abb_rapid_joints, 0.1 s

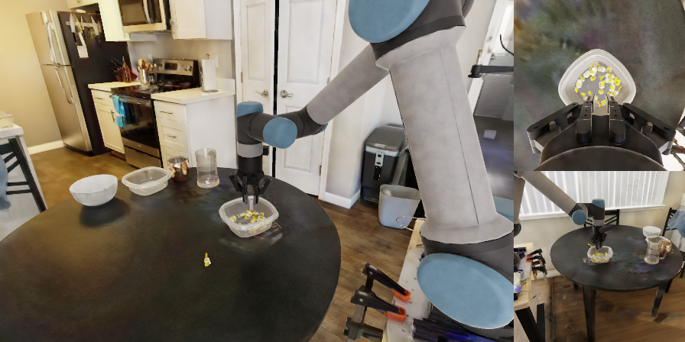R joints -198 -64 106 -133 -90 50, 591 -48 105, 1 0 -100, -93 -37 -1, 23. Camera 129 582 551, 52 -75 -41, -82 -57 -1
MoveAbsJ [-197.7,-64.0,106.3,-132.5,-90.0,50.3], vmax, fine, tool0;
g_MoveTo 22.8;

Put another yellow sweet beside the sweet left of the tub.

MoveAbsJ [-198.1,-60.0,107.5,-137.3,-90.0,50.4], vmax, fine, tool0;
g_MoveTo 22.7;
